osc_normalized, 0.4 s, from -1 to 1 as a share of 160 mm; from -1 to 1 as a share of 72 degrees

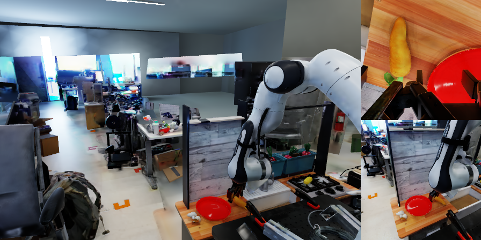R 554 71 47, 24 3 -97, -40 91 -7, 57. Camera -240 619 691, 92 -30 -24, -31 -95 0

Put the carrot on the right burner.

[-0.006, -0.261, -0.007, 0.049, -0.020, 0.010, -0.42]
